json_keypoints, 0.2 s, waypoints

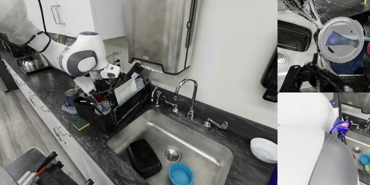R 477 -9 336, 13 5 -99, 30 95 8, 87. Camera 71 -458 740, 73 46 -51, 52 -85 -3
{"arm": {"points": [461.9, -14.0, 454.6, 461.2, -59.6, 331.3, 493.5, 42.4, 340.1]}}

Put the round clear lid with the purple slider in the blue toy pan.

{"arm": {"points": [466.2, -14.6, 440.9, 467.0, -60.6, 317.6, 497.6, 42.5, 326.6]}}
